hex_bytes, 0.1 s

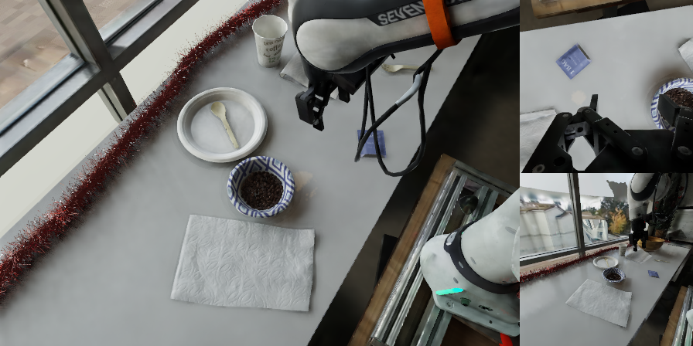R 137 543 398, 25 96 -12, -66 8 -75, 78. Camera 735, 0 90 44, 100 0 0

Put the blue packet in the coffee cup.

7F27A086B7C485987F1CE
